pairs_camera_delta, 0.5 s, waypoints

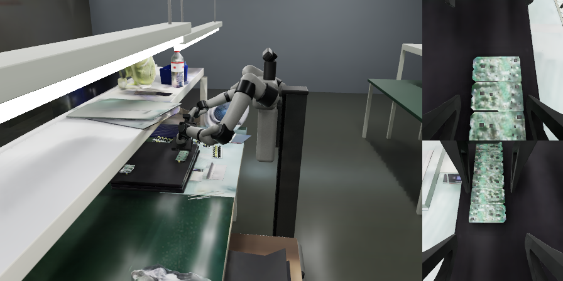R -144 -17 2185, -10 84 -54, -99 -5 11, 67. L -153 52 2105, 8 44 90, 99 6 -11, 67. Camera 855, 0 -94 -34

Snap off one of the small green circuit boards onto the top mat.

R: position x=-5 y=+46 z=-34 rotation rx=-0.8 ry=+0.1 rz=-0.1 grip=+1 | L: position x=+4 y=+4 z=+8 rotation rx=+13.4 ry=+0.6 rz=-2.4 grip=+2
